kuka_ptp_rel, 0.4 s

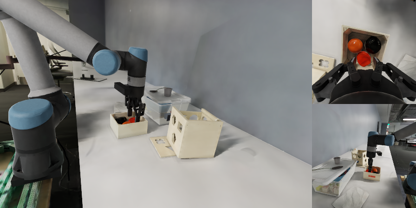R joints -198 -103 134 -118 -85 150, 365 49 59, 0 10 -99, -21 97 10, 59. Camera 125 -628 356, 44 85 -30, 90 -44 8

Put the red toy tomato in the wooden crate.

PTP_REL {A1 2.88, A2 -3.84, A3 -7.97, A4 10.71, A5 -3.49, A6 2.61}
GRIP(85.0)
